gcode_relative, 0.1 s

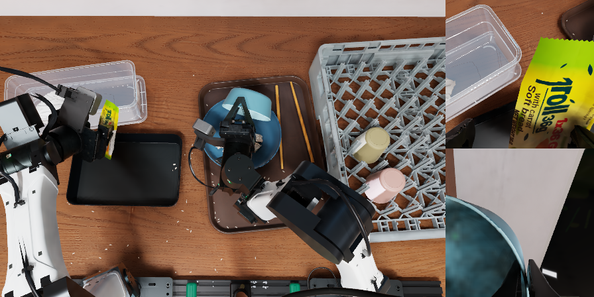R 398 0 173, 99 -10 7, -5 17 98, 4. L 332 298 202, 63 -29 -72, -40 -92 1, 61. Camera 26 39 914, 34 0 -94, 0 -100 0

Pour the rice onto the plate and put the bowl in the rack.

T1 G91 G1 X0.0 Y0.0 Z0.0 A-0.2 B0.1 C0.1 S0.0
T2 G91 G1 X0.0 Y0.0 Z0.0 A0.0 B0.0 C0.0 S61.6
